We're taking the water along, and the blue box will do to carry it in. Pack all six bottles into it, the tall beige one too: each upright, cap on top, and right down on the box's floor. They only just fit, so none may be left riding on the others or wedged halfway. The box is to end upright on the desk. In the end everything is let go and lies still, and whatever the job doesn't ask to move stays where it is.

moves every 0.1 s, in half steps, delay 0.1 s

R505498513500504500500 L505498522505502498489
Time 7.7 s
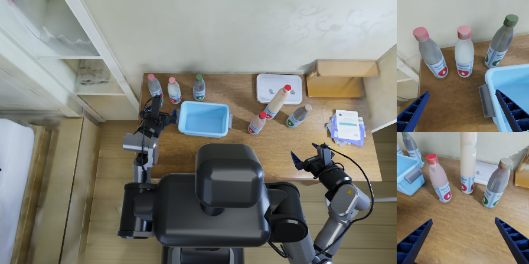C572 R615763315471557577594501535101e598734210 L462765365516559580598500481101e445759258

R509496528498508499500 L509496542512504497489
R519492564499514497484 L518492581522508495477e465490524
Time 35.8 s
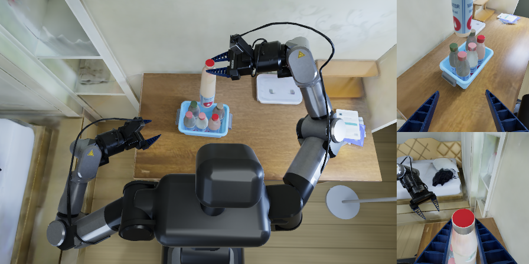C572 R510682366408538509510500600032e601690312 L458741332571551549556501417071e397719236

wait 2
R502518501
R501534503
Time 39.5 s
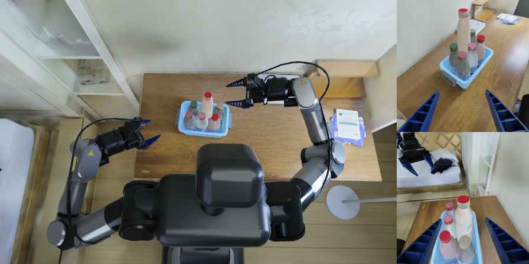C572 R531731364408537509510501599071e613716296 L458741332571551549556501417071e397719236

hold
hold
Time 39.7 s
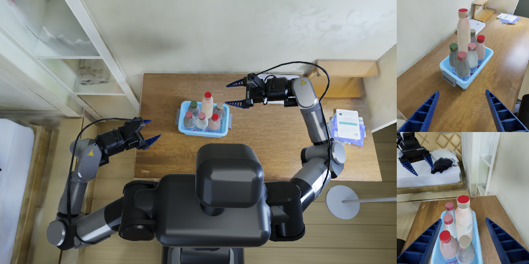C572 R531731364408537509510501599071e613716296 L458741332571551549556501417071e397719236

hold
hold
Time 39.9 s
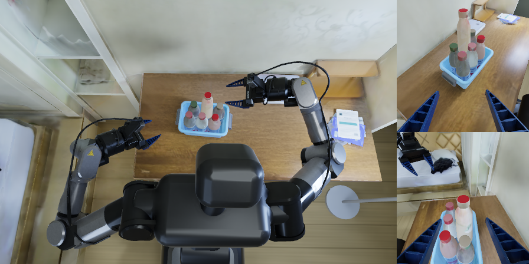C572 R531731365408537509510501599071e613716296 L458741332571551549556501417071e397719236

hold
hold
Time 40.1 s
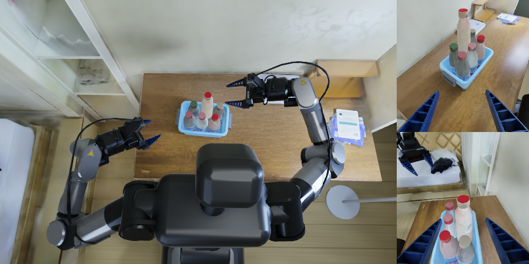C572 R531731365408537509510501599071e613716296 L458741332571551549556501417071e397719236

hold
hold
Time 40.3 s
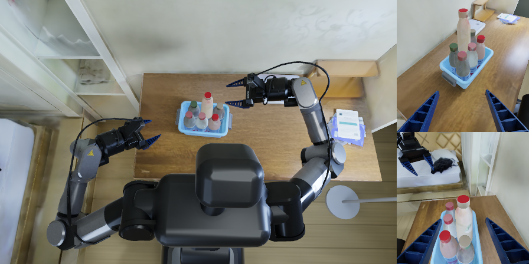C572 R531731365408537509510501599071e613716296 L458741332571551549556501417071e397719236

hold
hold
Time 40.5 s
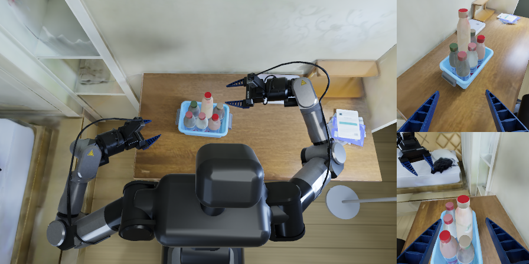C572 R531731365408537509510501599071e613716296 L458741332571551549556501417071e397719236

done
